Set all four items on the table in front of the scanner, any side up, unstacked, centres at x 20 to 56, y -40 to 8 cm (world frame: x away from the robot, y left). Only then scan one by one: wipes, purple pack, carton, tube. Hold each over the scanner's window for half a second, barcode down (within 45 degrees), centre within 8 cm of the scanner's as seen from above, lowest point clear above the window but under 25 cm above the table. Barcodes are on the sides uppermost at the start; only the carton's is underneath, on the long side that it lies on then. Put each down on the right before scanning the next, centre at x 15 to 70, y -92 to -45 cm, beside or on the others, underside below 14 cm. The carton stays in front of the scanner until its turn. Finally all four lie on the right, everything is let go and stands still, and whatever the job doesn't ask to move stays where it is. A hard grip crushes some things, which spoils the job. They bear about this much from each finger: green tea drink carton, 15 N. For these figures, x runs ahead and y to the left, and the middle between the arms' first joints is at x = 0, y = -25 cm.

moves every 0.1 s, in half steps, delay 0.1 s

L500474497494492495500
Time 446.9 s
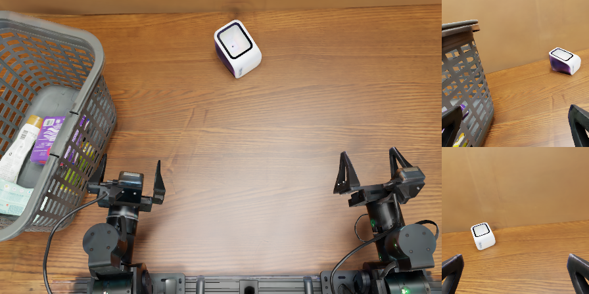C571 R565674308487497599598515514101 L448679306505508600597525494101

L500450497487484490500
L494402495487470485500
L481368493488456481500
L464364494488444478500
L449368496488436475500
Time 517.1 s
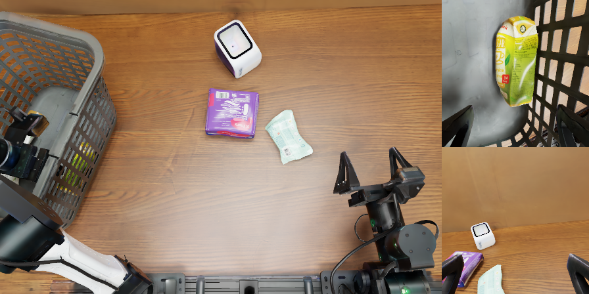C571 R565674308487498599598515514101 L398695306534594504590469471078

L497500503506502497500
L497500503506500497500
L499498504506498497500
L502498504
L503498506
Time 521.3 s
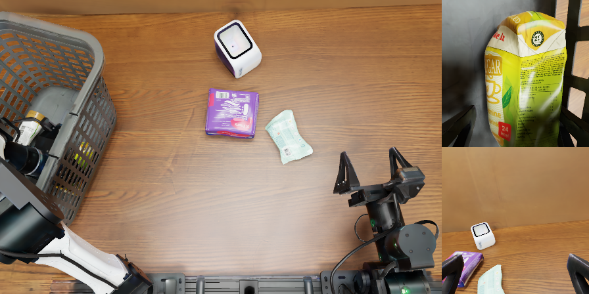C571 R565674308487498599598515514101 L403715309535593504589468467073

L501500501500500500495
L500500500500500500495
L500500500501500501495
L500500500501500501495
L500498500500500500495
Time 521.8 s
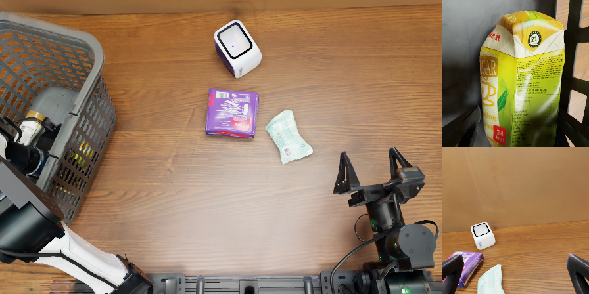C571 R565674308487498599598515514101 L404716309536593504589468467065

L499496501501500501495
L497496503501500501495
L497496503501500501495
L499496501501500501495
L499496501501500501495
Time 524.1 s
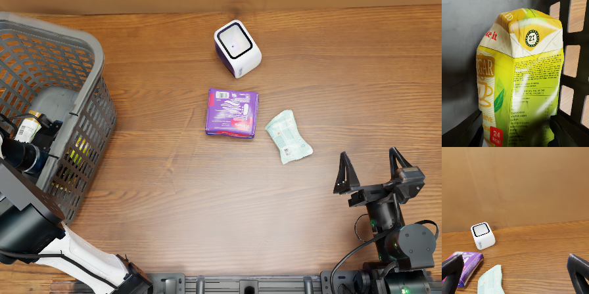C571 R565674308487498599598515514101 L403712310535594504589468467053

L494490503
L496492502
L496492502
L496492502
L496496502
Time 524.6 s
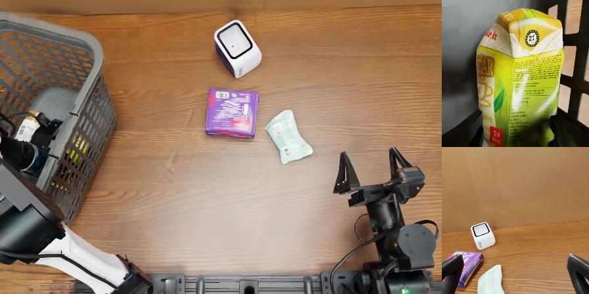C571 R565674308487498599598515514101 L402711310535594505589468467053

hold
hold
hold
L492468503
L486434509
L475400523510492507500
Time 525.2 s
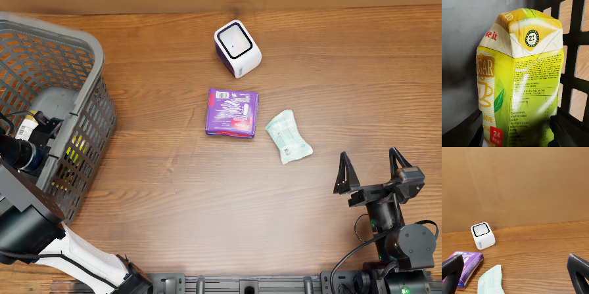C571 R565674308487498599598515514101 L402705310536593503588467467053

L474386530517486508500
L481374534526476511500
L486366539531466510500
L495362537534458510500
L500362535534456508500
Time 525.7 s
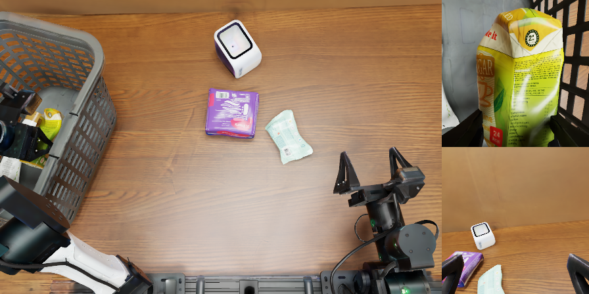C571 R565674308487498599598515514101 L398681316525595520594481472053

L509364534533454503500
L518366533534454502500
L532374527531454499500
L547376526527454498500
L566400518521458495500
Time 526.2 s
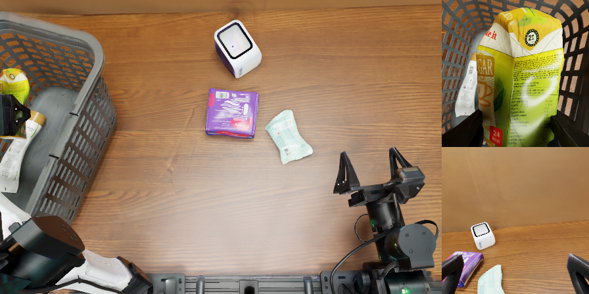C571 R565674308487498599598515514101 L399652321507589546600494496053

L572424508514458494500
L574460498505460491500
L571484495500462492500
L568512492494466492500
L568536490490468490500
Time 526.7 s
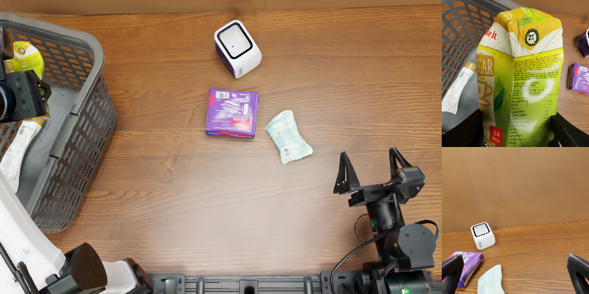C571 R565674308487498599598515514101 L417637321499583556599493513053

L563544491487468490500
L562550490488468492500
L559552490490470493500
L559554487489470495500
L558556488489470495500
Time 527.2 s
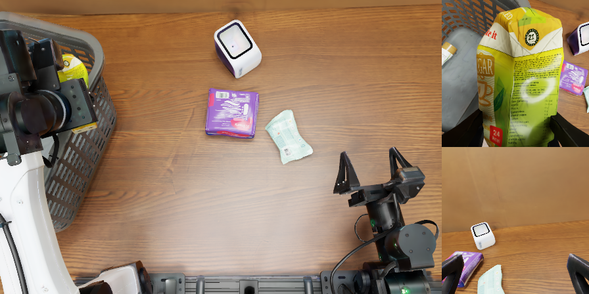C571 R565674308487498599598515514101 L435642318498586551596488524053

L556560490489470495500
L553562490489470495500
L552564491490470496500
L554564493490470496500
L552566491490470496500
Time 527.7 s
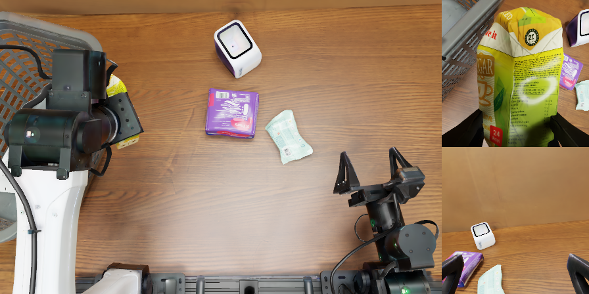C571 R565674308487498599598515514101 L450652315497589546593486534053

L552568491491470497500
L552572491491470497500
L551572490493470496500
L549572492493470496500
L549576492491470497500
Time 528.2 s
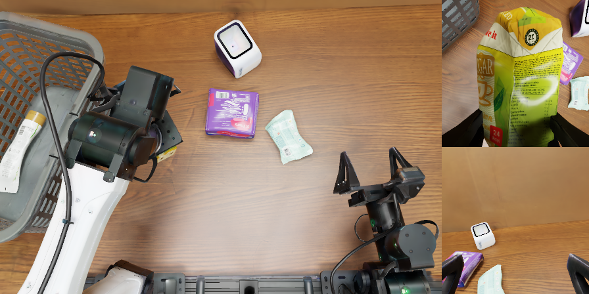C571 R565674308487498599598515514101 L464663312496591540588484544053

L549578492490470499500
L552584491489470500500
L552588491489472500500
L551588490489472500500
L549588489489472500500
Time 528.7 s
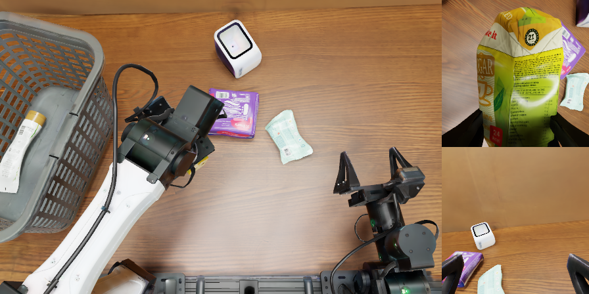C571 R565674308487498599598515514101 L478675309497593535581482556053

L549590489489472500500
L548590487490472502500
L548592485489474503500
L548592485489474503500
L546592483489474503500
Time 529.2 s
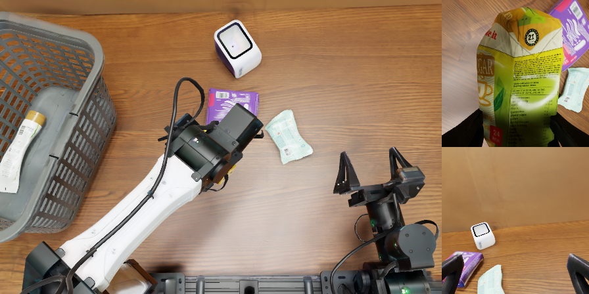C571 R565674308487498599598515514101 L489687307497595531574481565053

L546592480489474503500
L548592479489476503500
L546594477487476502500
L543596475487476502500
L537594475487478502500
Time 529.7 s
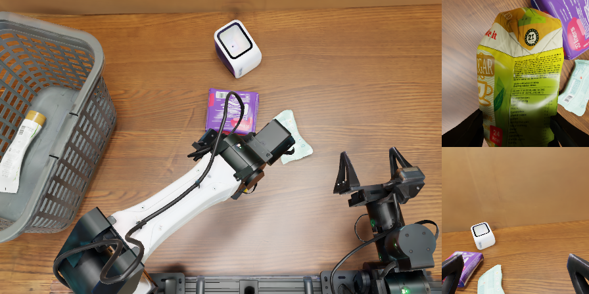C571 R565674308487498599598515514101 L502700305497596527565482574053

L522578477489484503500
L505574480490488505500
L498572482492492506500
L495574482492494509500
L494572480492496509500
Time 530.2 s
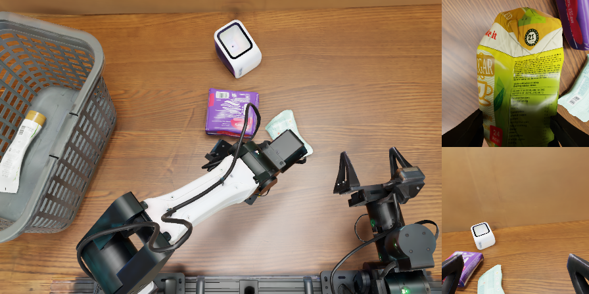C571 R565674308487498599598515514101 L508710304498597524558481579053

L490558482492496509500
L487552482493498510500
L487552485493498510500
L487554485493498510500
L484556485493498510500
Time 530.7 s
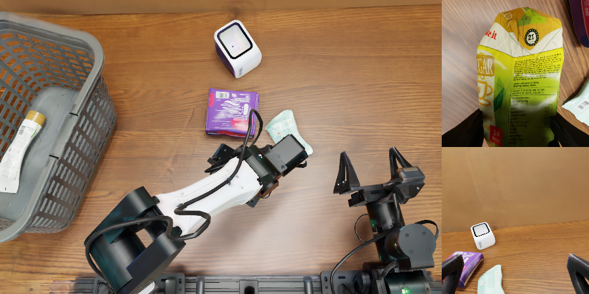C571 R565674308487498599598515514101 L509713303498597524557482580053

L484556485493500510500
L483552484493500510500
L483548484493500510500
L483542484493500510522
L484540485493500510522
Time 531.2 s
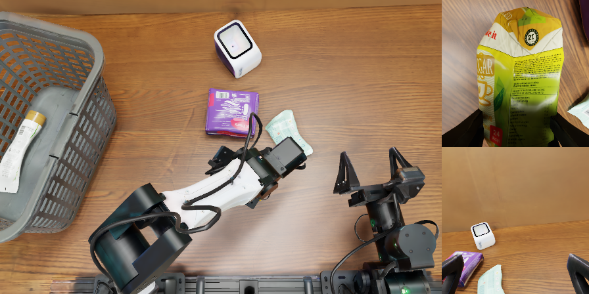C571 R565674308487498599598515514101 L509716303498597524557482580058

L484538485493500510512
L484538485493500510500
L484538485495500509500
L487530488496500507500
L491516492
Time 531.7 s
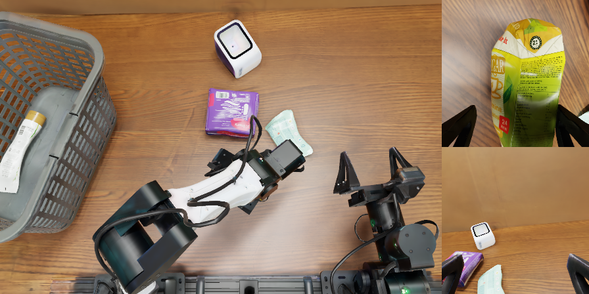C571 R565674308487498599598515514101 L507720302496598521557485581074

L497506497
hold
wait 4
L500476497
L500450494
L493418499501502501500
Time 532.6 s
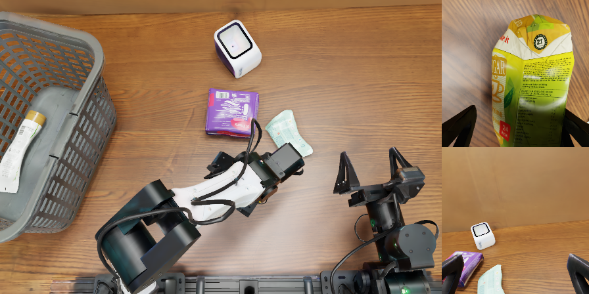C571 R565674308487498599598515514101 L506721300493598519558488581074

L496384513507506496500
L480370527513512493500
L456374535513518495500
L429384537510524501500
L418388541510528504500
